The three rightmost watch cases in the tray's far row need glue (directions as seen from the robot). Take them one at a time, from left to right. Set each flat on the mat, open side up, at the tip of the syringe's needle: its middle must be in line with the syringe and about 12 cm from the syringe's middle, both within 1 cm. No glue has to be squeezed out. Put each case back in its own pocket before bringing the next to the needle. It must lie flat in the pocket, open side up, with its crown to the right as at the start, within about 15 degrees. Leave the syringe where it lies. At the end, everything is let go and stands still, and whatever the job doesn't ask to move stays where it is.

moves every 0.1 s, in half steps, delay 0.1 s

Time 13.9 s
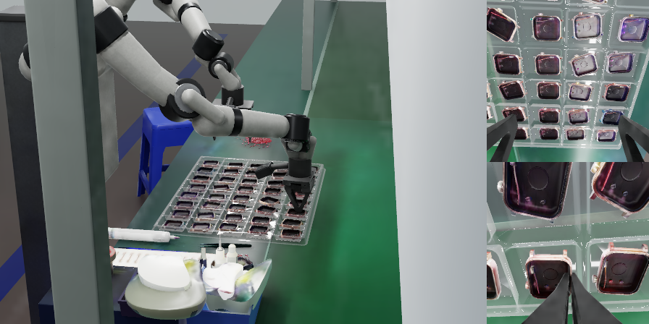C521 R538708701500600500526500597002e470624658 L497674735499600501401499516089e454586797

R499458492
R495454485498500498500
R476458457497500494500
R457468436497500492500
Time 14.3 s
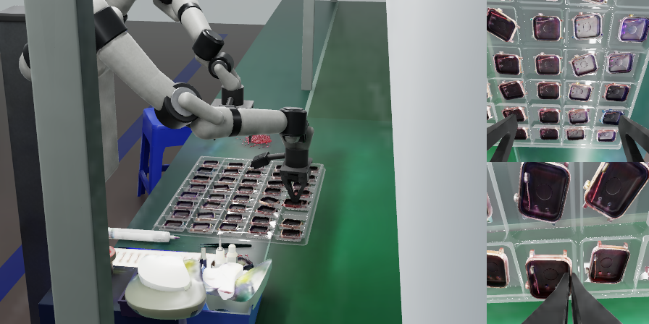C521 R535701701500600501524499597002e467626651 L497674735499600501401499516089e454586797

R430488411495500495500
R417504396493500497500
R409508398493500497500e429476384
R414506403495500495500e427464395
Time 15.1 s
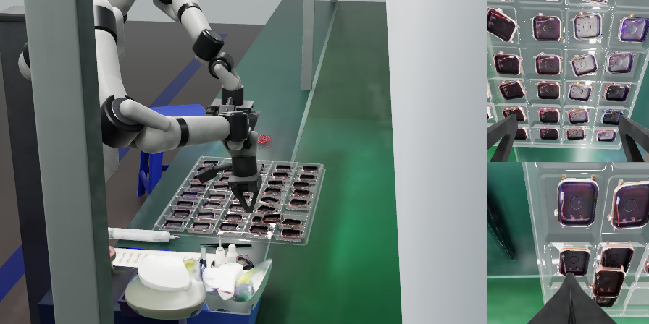C521 R504697670510599499518499598000e443620611 L497674735499600501401499516089e454586797

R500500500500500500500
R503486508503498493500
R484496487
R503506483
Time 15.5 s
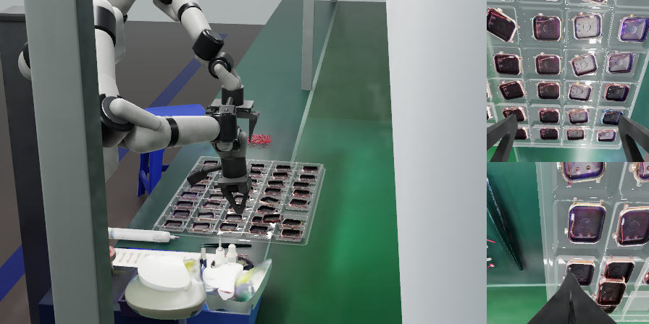C521 R501696670511599500516498599000e439618608 L497674735499600501401499516089e454586797

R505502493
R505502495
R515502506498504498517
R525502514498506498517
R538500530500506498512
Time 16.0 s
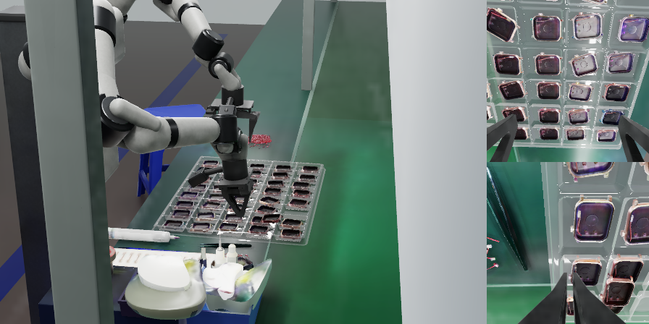C521 R503697669511599499518499598010e440619609 L497674735499600501401499516089e454586797

R545498539500506498500
R559496547499508496500
R564496556499508494500
R559498551497506496500
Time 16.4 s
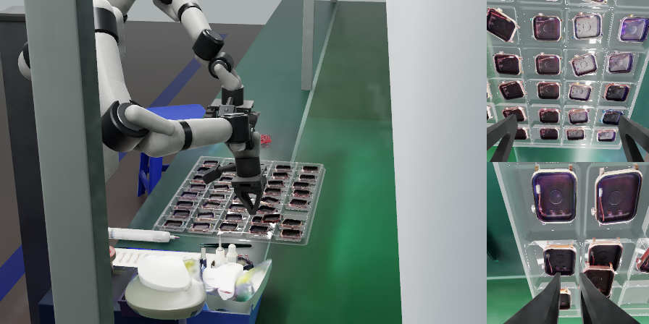C521 R511698677512599498523499597016e446624615 L497674735499600501401499516089e454586797

R550498542497504496500
R533504527499504496500
R523506518
R515512506
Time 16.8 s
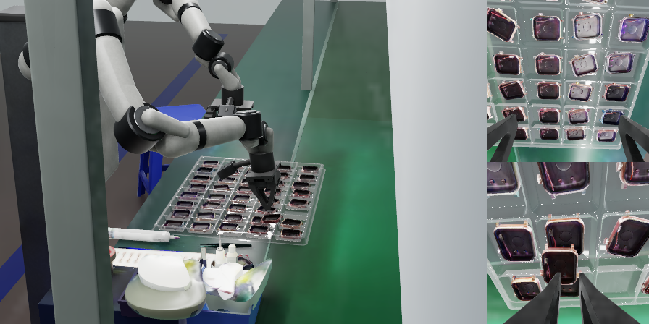C521 R519699685514599497525499597016e452628623 L497674735499600501401499516089e454586797

R510516498
R502508502
hold
hold
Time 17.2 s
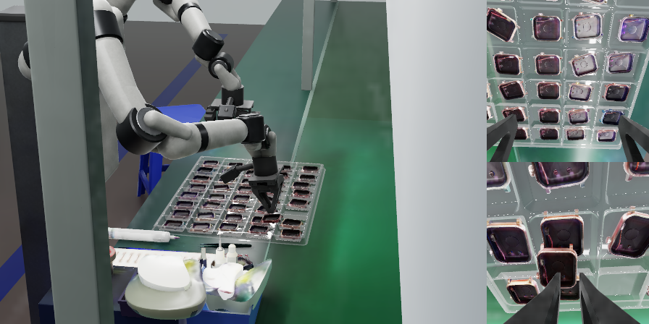C521 R521701685514599496526500596016e453629625 L497674735499600501401499516089e454586797

hold
R501500506
R500504512500498502500
R500510510
R500514502
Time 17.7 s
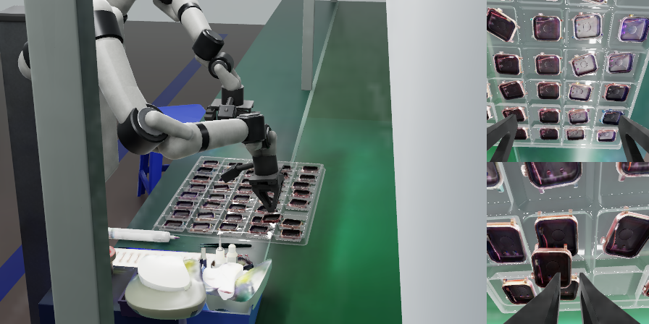C521 R521702686514599497526499597016e453629626 L497674735499600501401499516089e454586797

R500516498
R500514500
R500508500
hold
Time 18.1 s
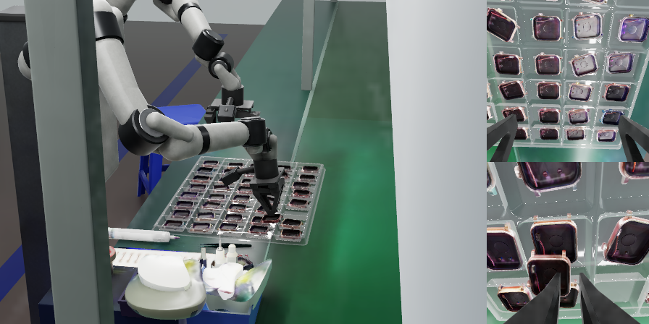C521 R521704686514599497526500597016e453630627 L497674735499600501401499516089e454586797

hold
hold
R500506498
R502508500
R500506500
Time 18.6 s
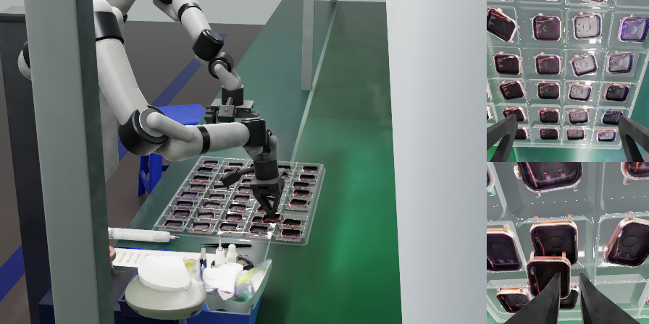C521 R521705686514599497526500597016e454630627 L497674735499600501401499516089e454586797

hold
hold
hold
R500500500502500500495
R500500500502500500495
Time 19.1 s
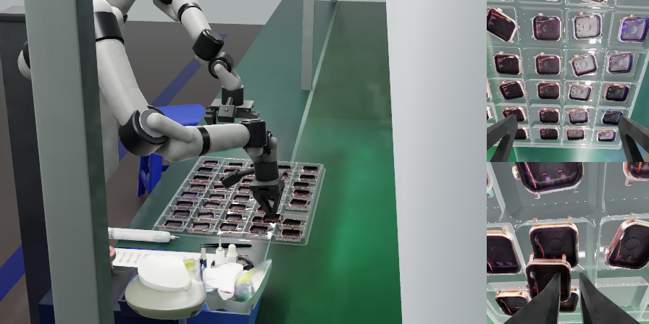C521 R521705686513599497526499597015e454630627 L497674735499600501401499516089e454586797

R500500500500500500493
R498500500500500500494
R500500498500500500495
hold
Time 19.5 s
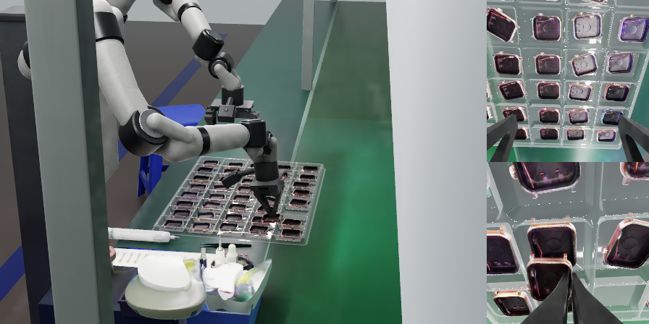C521 R521705686513599497526499597003e453630627 L497674735499600501401499516089e454586797

hold
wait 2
R498488500
R496474501
R493456497
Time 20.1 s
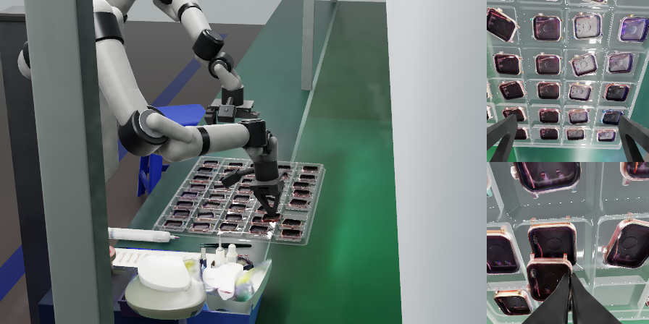C521 R520704687513599498525499597002e453630626 L497674735499600501401499516089e454586797

R490448490500500500500
R471454462498498498500
R451466439
R427486415496498503500
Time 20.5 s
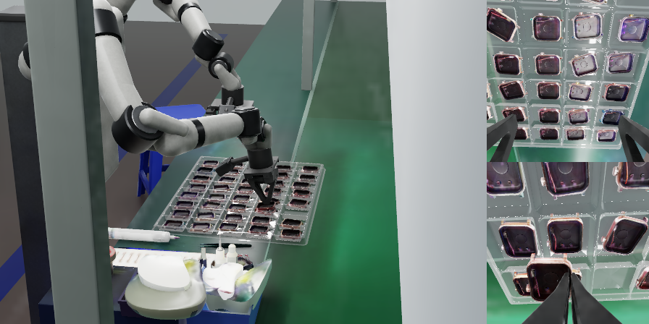C521 R516696683515599498523498597002e449626620 L497674735499600501401499516089e454586797

R413498407496496503500
R400504416498496502500
R392510425498496500500
R395520453498496500500
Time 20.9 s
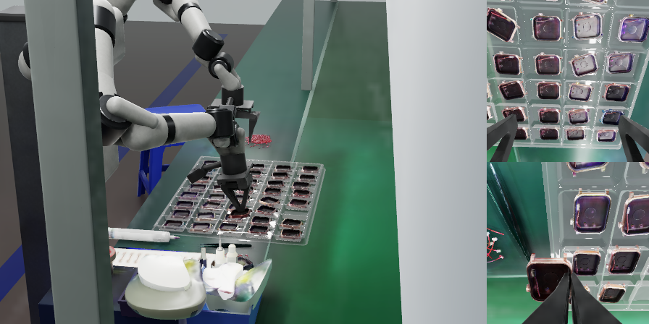C521 R499694667515599497519500598002e436616606 L497674735499600501401499516089e454586797

R404524474
R428518496
R442516506500500502500
R461508507
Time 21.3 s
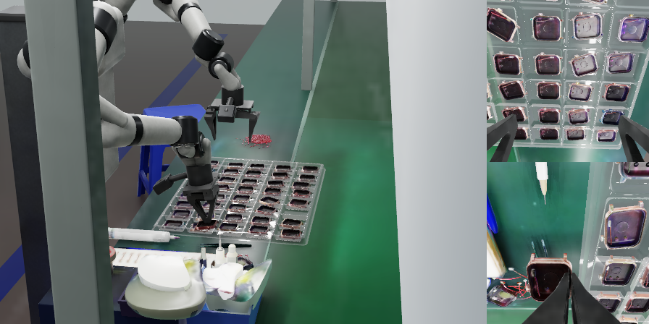C521 R482698662514599496517501599002e425611600 L497674735499600501401499516089e454586797

R471502507
R487498504
R494500501
hold
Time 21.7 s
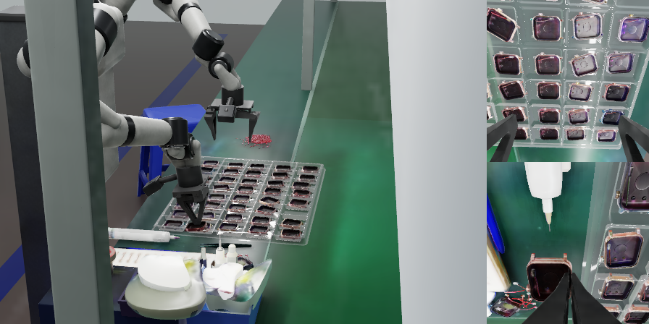C521 R477699663514599496517502599002e422611600 L497674735499600501401499516089e454586797

R499498504
R501498504
R499498504
R499500504
hold
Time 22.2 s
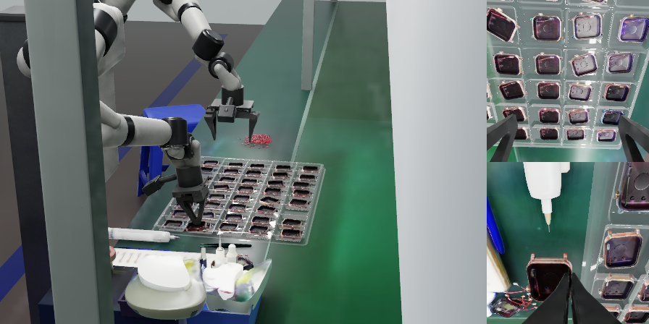C521 R477699663514599496517502599002e422611599 L497674735499600501401499516089e454586797

hold
hold
R502514502499500496500
R502530502499498494500
R496540503499500494500
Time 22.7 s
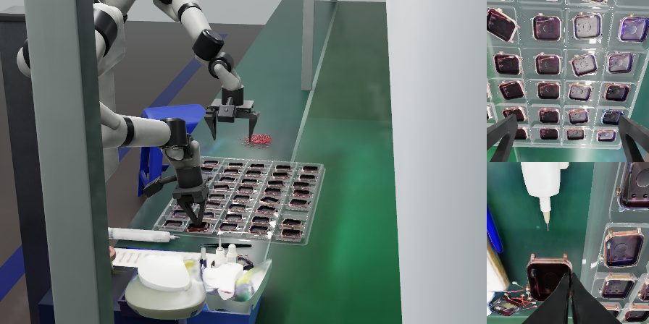C521 R477700663516599496517501599002e422611600 L497674735499600501401499516089e454586797

R498544500499500494500
R494532499
R493522497
R489512498e506492501
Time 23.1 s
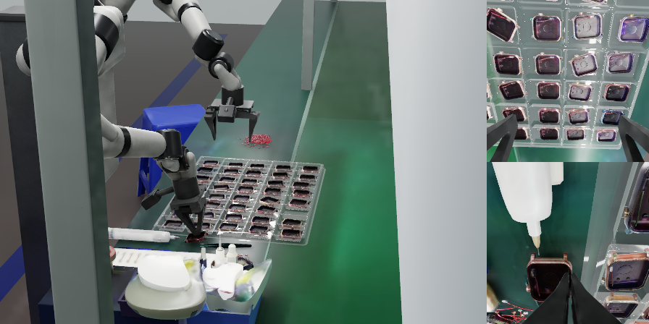C521 R477707664519598496516501599002e421615600 L497674735499600501401499516089e454586797

R486510498e504488501
R485502496
R486502492
R479504495
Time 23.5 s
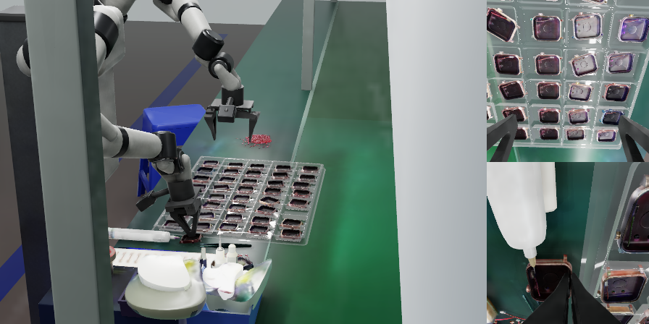C521 R473708665519598497516500599002e421615601 L497674735499600501401499516089e454586797

R481502497
R490500500
R494500499
hold
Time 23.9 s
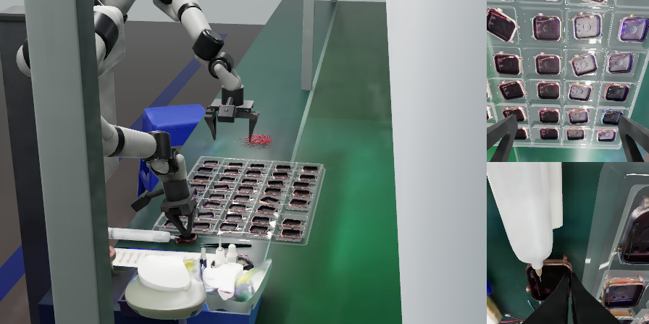C521 R471708665519598496516501599002e420614600 L497674735499600501401499516089e454586797

hold
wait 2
R500500500500502500510
R500500500500502500510
R500500500500500500507
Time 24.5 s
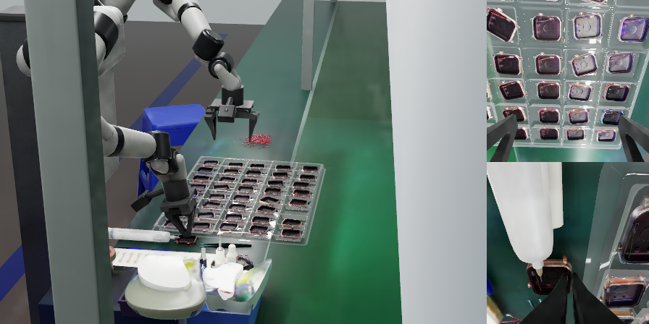C521 R471708665520598496517500599010e420614600 L497674735499600501401499516089e454586797

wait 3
R502502498
R504504497
R504504497
hold
R500504498
R499504496
hold
hold
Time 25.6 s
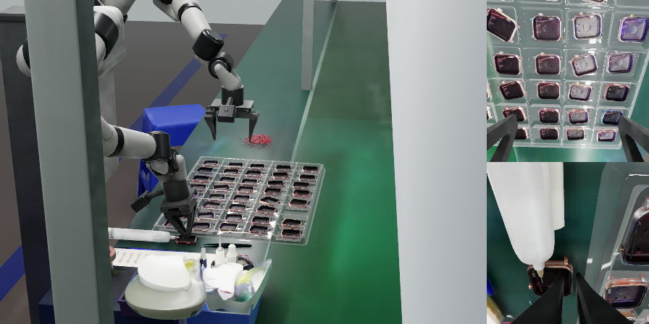C521 R471708665519598496517501599011e420614600 L497674735499600501401499516089e454586797

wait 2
R500500502500500500495
R500500502500500500495
R500500500500500500495
hold
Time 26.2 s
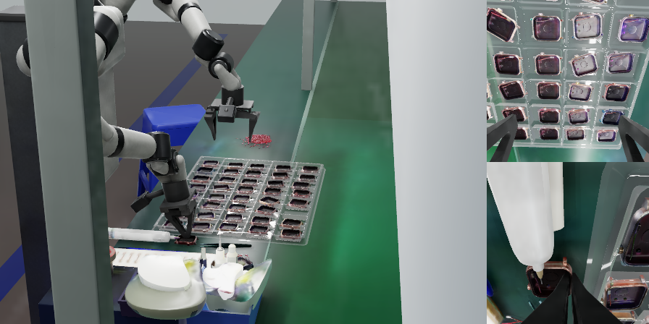C521 R471709665519598496517501599002e420614600 L497674735499600501401499516089e454586797

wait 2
R500500500500500500505
R510498500499500494500
R518498501498500488500
R529496503497500484500
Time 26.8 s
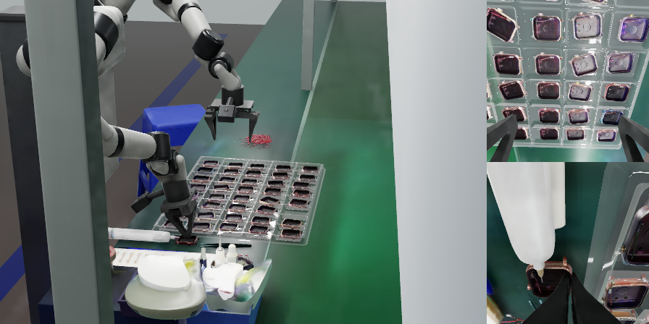C521 R472708664521598495516501599002e420614600 L497674735499600501401499516089e454586797

R536494506500500486500
R539484503501502492500
R544472497
R551458501e531476503
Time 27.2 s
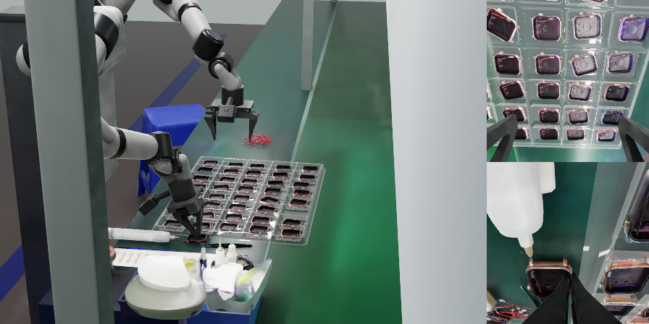C521 R478707665528596495516501599002e422615601 L497674735499600501401499516089e454586797

R558448504498500500500e538472506
R582452527498502500500
R596466551500502502500
R606480573503502504500
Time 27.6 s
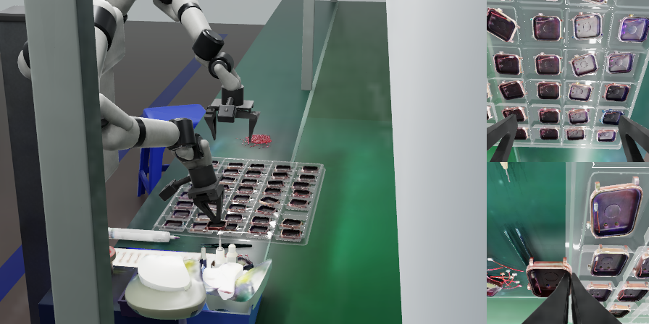C521 R491699667526596494519501598002e430614604 L497674735499600501401499516089e454586797

R606488585503502506500
R609490591
R607488593503500504500
R601490590503502506500
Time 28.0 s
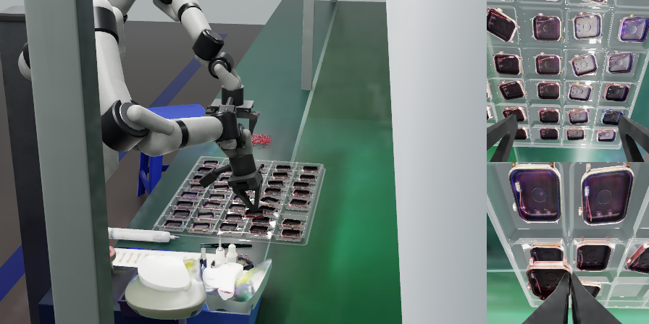C521 R513699681523597494521502598002e447624617 L497674735499600501401499516089e454586797

R600490586
R584496577502500502500
R570498567502500502500
R549504546
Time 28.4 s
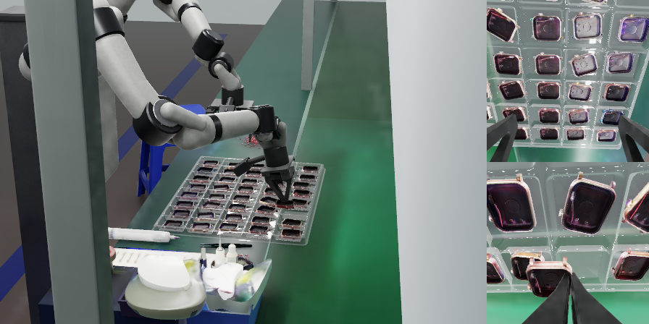C521 R531700696518598494523501597002e460627636 L497674735499600501401499516089e454586797

R532512533
R515514518
R507514505
R505506503
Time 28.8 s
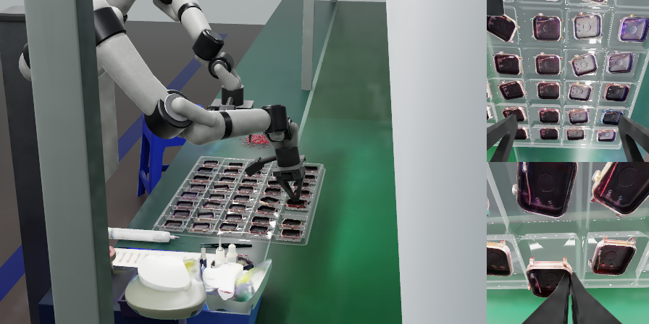C521 R537702700519598494523501597002e465627645 L497674735499600501401499516089e454586797

hold
R503498504
R502498502
R502498502
hold
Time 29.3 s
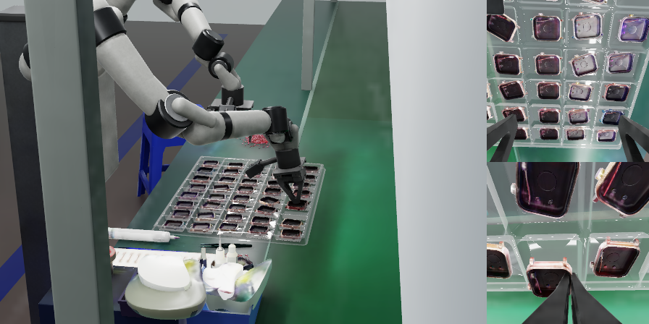C521 R537703700519598494523501597002e465628646 L497674735499600501401499516089e454586797

R500506502500502502500
R500514502
R498522500
R496526501
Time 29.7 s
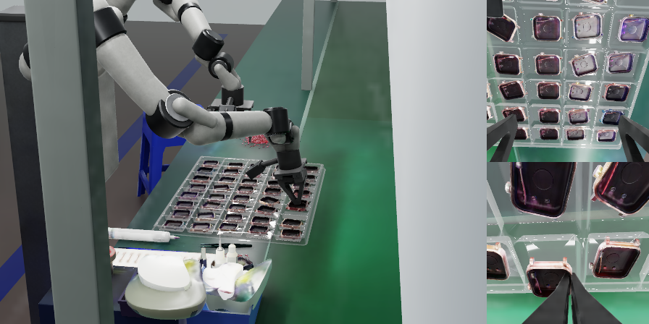C521 R537704700519598494524501597002e465628646 L497674735499600501401499516089e454586797

R498522498
R498516500
R498508500
hold
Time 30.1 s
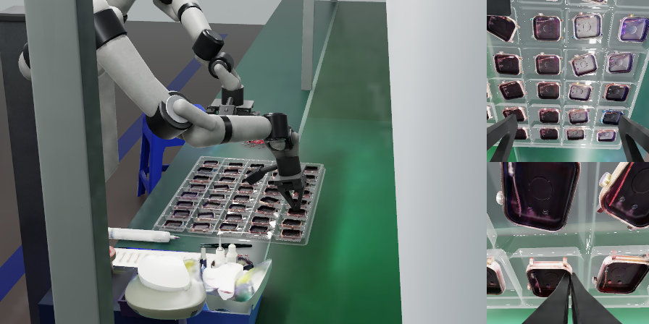C521 R537708700518598494524501597002e465629648 L497674735499600501401499516089e454586797

hold
hold
R500500500500502500514
R500500500500500500508
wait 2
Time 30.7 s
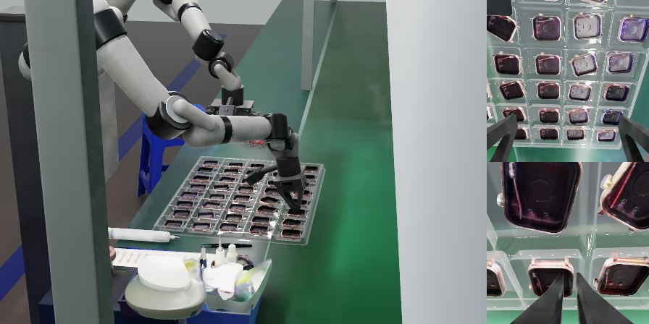C521 R537708700518598494524501597011e465629648 L497674735499600501401499516089e454586797

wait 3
R500488500
R500476498
R499464496502504502500
R500458490503506506500
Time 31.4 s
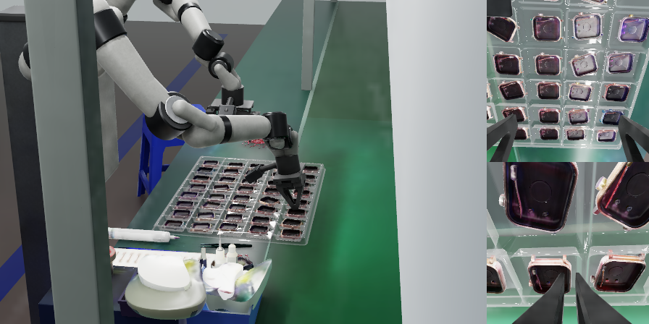C521 R536706701518598495524501597010e465629647 L497674735499600501401499516089e454586797

R501466459502512512500
R499476435503514518500
R496492428503512518500
R494502432503510516500
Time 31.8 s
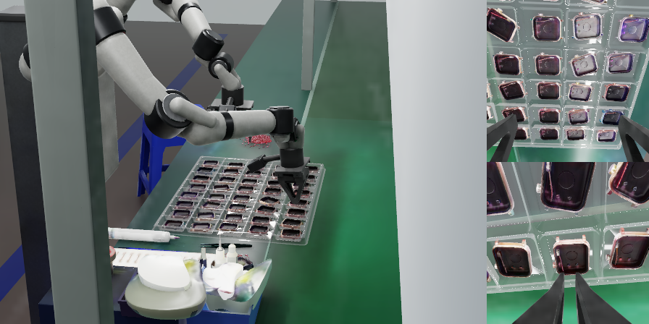C521 R536700694509600498531499595010e465626643 L497674735499600501401499516089e454586797

R492514451502508514500
R497520468500508510500
R498518488501504506500
R498516500
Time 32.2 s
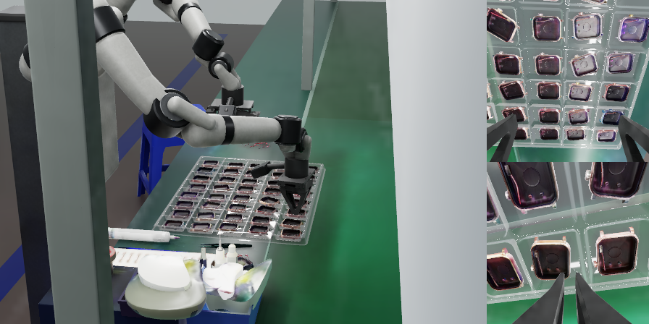C521 R535703685501600499537501593010e464625640 L497674735499600501401499516089e454586797

R501508504
R498506498
R497502496
hold
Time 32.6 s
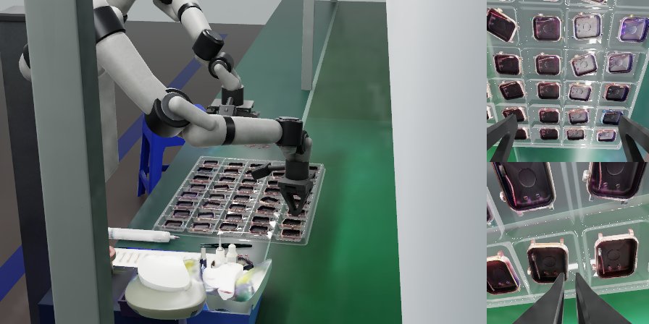C521 R535704685500600499537500593010e465626642 L497674735499600501401499516089e454586797

hold
R498504498
R497508496
R499512496
R499518494
R499518496
R498516500
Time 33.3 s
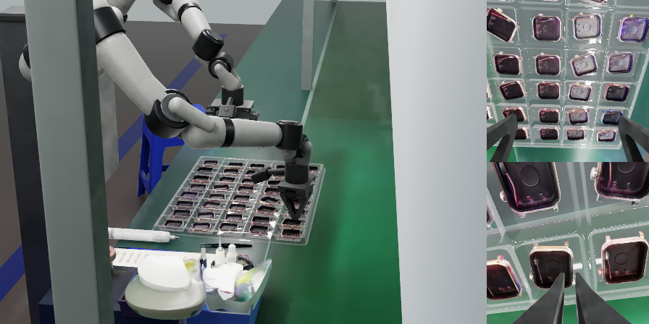C521 R535707684500600499537501593010e465626642 L497674735499600501401499516089e454586797

R500508500
R500504498
hold
hold
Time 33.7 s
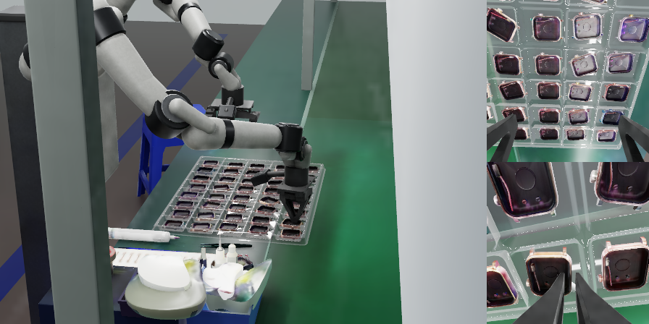C521 R535708684500600499537501593010e465627643 L497674735499600501401499516089e454586797

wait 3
R500500500500498500495
R500500500500498500495
R502500500498500500496
hold
hold
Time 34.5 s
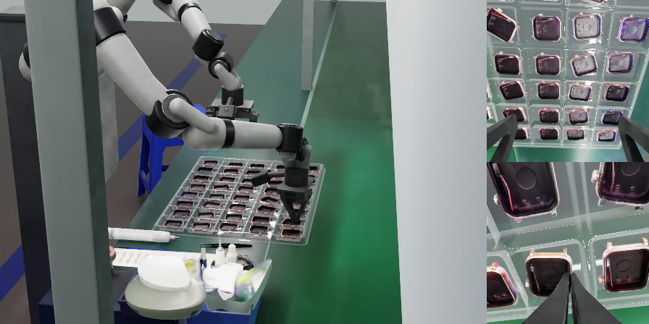C521 R535708685500600499536501593002e465627643 L497674735499600501401499516089e454586797

hold
R500488498500500500505
R500474498
R493458497500498498500
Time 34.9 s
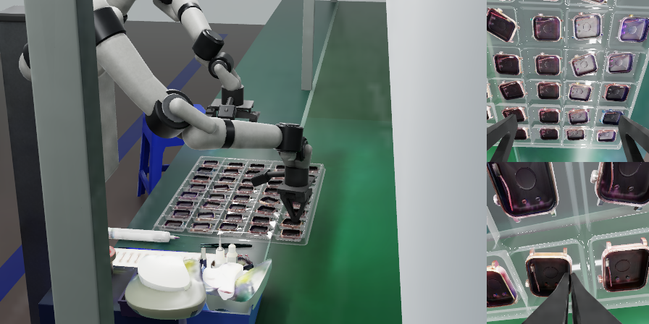C521 R535707685500600499536501593002e465626642 L497674735499600501401499516089e454586797

R491448495
R466454477499496496500
R442468457497494494500
R414486436497492494500
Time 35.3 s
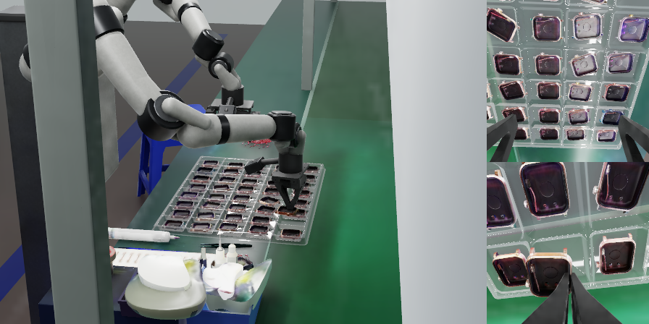C521 R530698683503600500533499595002e460624632 L497674735499600501401499516089e454586797

R402494425497492494500
R393502431497492496500
R390508436497492496500
R389508446499492494500
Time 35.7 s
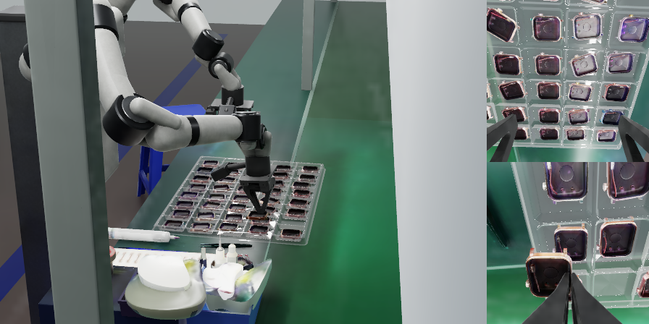C521 R511697670508600498525500597002e446619614 L497674735499600501401499516089e454586797

R388508450499492492500
R396510471497492494500
R406512486497494496500
R431508502501496496500
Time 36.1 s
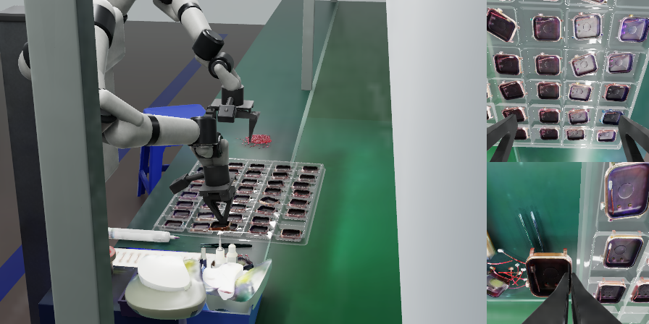C521 R490699662513599496519502598002e431612603 L497674735499600501401499516089e454586797

R443506510502496498500
R461504507
R469500511
R487498506
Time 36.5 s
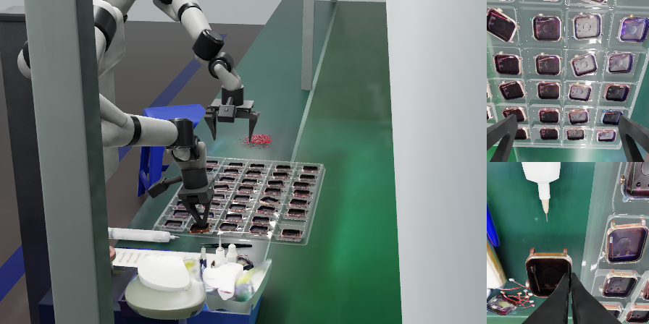C521 R480700663514599496516502599002e425610600 L497674735499600501401499516089e454586797

R495498507
R497498507
R499498506
R497498507
R497498509
R497498507
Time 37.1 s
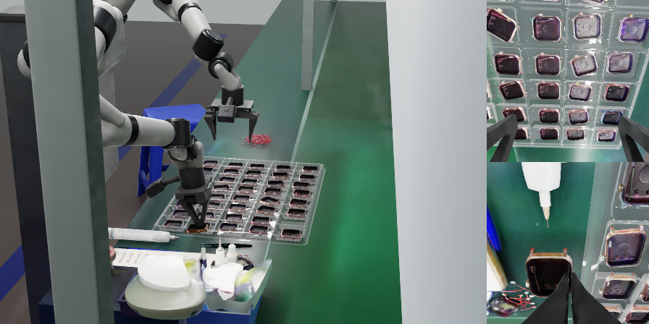C521 R479700663514599496517502599002e424610600 L497674735499600501401499516089e454586797

hold
hold
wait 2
R500512500500500498500
R500526500499500494500
